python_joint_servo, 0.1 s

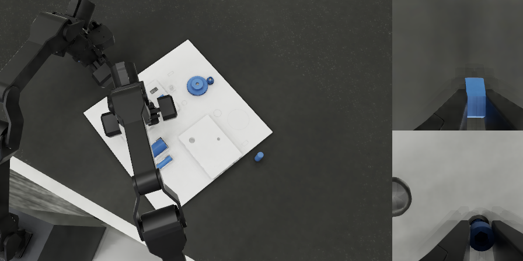R joints 37 139 122 -63 0 0, 407 63 34, 14 11 -98, 61 -79 0, 9. L joints 1 140 125 -64 7 31, 522 234 45, 20 -12 -97, -52 -86 0, 7. Camera 185 -180 897, 27 11 -96, 34 -94 -1
right.servo_j([0.654, 2.425, 2.132, -1.094, -0.004, -0.003])
right.gripper.move(0.009)
left.servo_j([0.012, 2.440, 2.189, -1.116, 0.128, 0.540])
left.gripper.move(0.007)

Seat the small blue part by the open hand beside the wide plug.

right.servo_j([0.654, 2.430, 2.144, -1.104, -0.004, -0.003])
right.gripper.move(0.025)
left.gripper.move(0.000)
